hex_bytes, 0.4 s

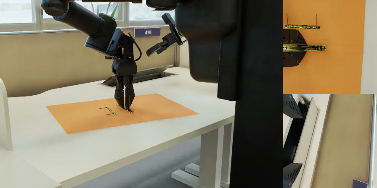R 44 248 1795, -72 58 39, 48 1 88, 108. L -63 370 1284, 0 100 -1, 88 0 47, 16. Camera 389, 0 25 97, 100 0 0

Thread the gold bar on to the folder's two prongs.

80080080080080080000099A610800809814635FFF
